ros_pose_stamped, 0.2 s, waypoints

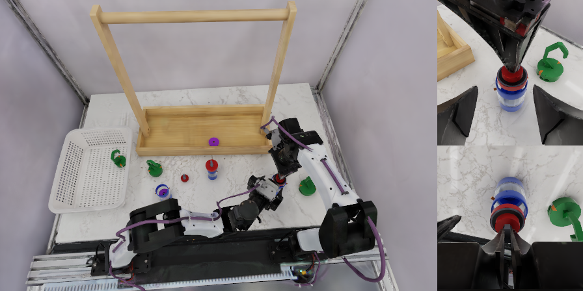R 242 -269 133, 20 9 -98, 28 -96 -3, 7. L 209 -229 131, 73 -68 -5, -68 -74 -1, 68. Camera -105 -36 965, 50 -2 -87, -6 -100 -1
right_pose: {position: {x: 0.2419, y: -0.2687, z: 0.1327}, orientation: {x: -0.984, y: -0.141, z: -0.104, w: 0.029}}
right_gripper: {position: 0.0070}
left_pose: {position: {x: 0.2086, y: -0.2294, z: 0.1310}, orientation: {x: 0.673, y: -0.267, z: 0.644, w: 0.247}}
left_gripper: {position: 0.0684}

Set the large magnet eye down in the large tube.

right_pose: {position: {x: 0.2452, y: -0.2716, z: 0.1506}, orientation: {x: -0.992, y: 0.048, z: -0.118, w: -0.007}}
right_gripper: {position: 0.0000}
left_pose: {position: {x: 0.2093, y: -0.2312, z: 0.1305}, orientation: {x: 0.676, y: -0.267, z: 0.642, w: 0.243}}
